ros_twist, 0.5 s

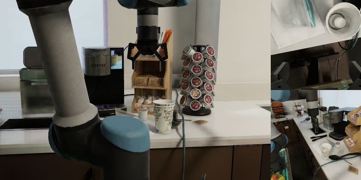R 382 -118 259, 0 0 -100, -21 -98 0, 85. Camera -649 60 383, 97 -13 -19, -13 -99 0

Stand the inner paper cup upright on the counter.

twist: {linear: {x: 0.032, y: -0.074, z: -0.051}, angular: {x: 0.00, y: 0.00, z: 0.38}}
gripper: {position: 0.085}
